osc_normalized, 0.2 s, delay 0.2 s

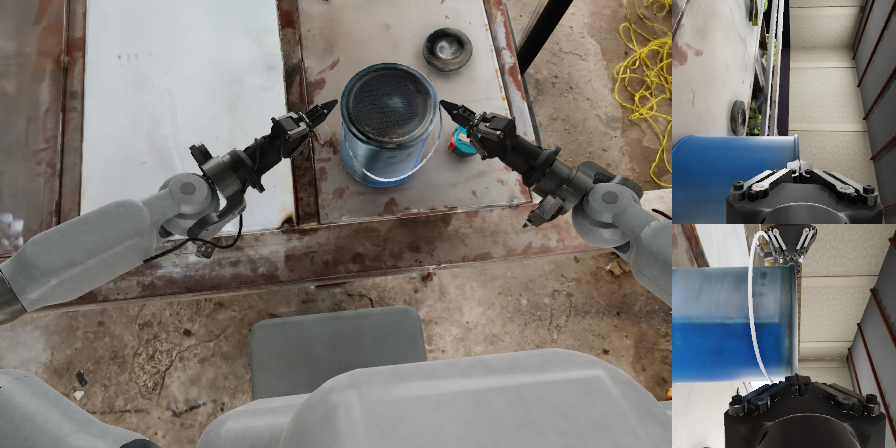R 505 -214 168, 71 70 0, 0 0 100, 0. L 527 -34 168, 55 -83 0, 0 0 100, 0. Camera 117 9 848, 29 -3 -96, -11 -99 0

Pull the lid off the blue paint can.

[-0.002, 0.002, 0.001, 0.000, 0.000, 0.000, 1.00, -0.003, -0.001, -0.002, 0.000, 0.000, 0.000, 1.00]
